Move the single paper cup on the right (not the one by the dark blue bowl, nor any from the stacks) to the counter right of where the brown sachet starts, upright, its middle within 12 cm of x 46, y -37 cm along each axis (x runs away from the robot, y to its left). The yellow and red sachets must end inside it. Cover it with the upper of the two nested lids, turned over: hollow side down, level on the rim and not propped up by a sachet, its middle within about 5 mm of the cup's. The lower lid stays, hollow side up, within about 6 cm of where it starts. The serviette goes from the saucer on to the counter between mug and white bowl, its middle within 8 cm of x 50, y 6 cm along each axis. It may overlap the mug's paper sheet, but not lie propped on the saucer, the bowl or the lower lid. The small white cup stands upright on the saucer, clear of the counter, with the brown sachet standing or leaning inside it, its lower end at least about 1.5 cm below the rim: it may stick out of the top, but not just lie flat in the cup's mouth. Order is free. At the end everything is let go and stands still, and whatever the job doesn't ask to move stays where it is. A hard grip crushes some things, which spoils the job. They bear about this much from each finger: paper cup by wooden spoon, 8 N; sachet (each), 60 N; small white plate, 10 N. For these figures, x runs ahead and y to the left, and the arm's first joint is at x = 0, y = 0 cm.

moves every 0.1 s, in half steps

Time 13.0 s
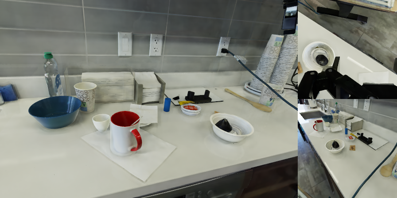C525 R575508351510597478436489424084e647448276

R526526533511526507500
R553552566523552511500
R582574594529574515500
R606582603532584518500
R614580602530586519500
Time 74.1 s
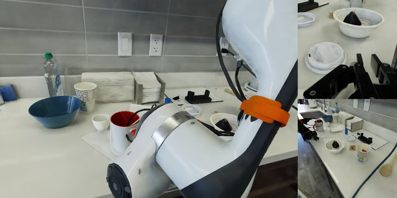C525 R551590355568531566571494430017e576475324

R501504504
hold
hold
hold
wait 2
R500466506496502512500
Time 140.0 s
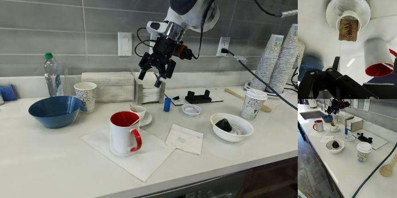C525 R500560397464588469565500424084e611466343

hold
hold
hold
hold
hold
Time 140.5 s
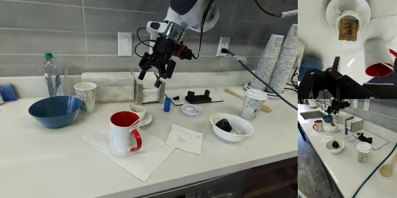C525 R500560397464588469565500424084e611466343

hold
hold
hold
hold
hold
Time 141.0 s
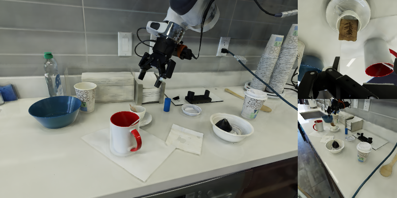C525 R500560397464588469565500424084e611466343

done
